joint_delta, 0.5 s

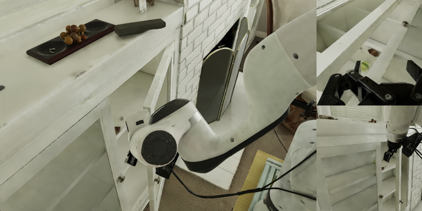R joints 7 -12 18 -148 -63 141 64, 480 119 474, 54 -42 -73, -6 85 -53, 83. Camera 144 496 1088, 41 -62 -67, -83 -55 0

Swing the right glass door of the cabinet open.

R504525414643773494256499
